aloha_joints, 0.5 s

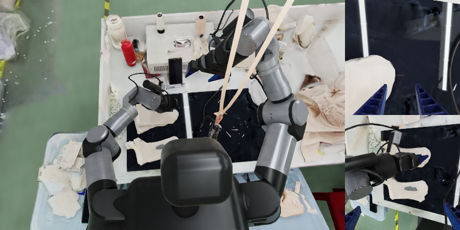R joints -92 -50 26 -70 -94 106 -44, 462 -100 421, 17 47 -86, 3 -88 -48, 103. L joints -69 29 -57 -59 80 56 51, 499 -13 70, 21 -46 -86, 0 -88 47, 38. Camera -27 24 1214, 40 -2 -92, -8 -100 -2
[-1.203, 0.512, -0.995, -1.031, 1.403, 0.979, 0.890, 0.37, -1.600, -0.870, 0.458, -1.215, -1.640, 1.844, -0.772, 1.00]

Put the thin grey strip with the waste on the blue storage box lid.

[-1.197, 0.701, -1.047, -1.579, 1.158, 1.183, -0.124, 0.37, -1.600, -0.870, 0.458, -1.215, -1.640, 1.844, -0.772, 1.00]
